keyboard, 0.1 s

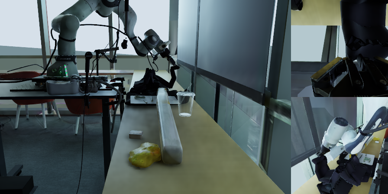R 237 169 1833, 64 77 -1, -2 3 100, 19. Camera 365, 0 22 98, 100 0 0

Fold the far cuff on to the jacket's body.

> a2 r1 x19
